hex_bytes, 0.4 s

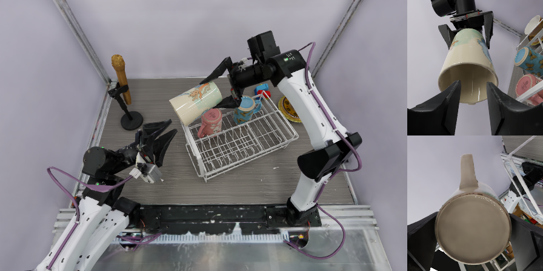R 9 486 425, -85 51 9, 42 78 -46, 79. L -106 497 306, 91 -21 36, 33 89 -32, 34. Camera 856, -2 87 49, 100 2 0

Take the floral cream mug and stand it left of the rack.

7E87DF7F281F7E37E65488008008008008008009FC
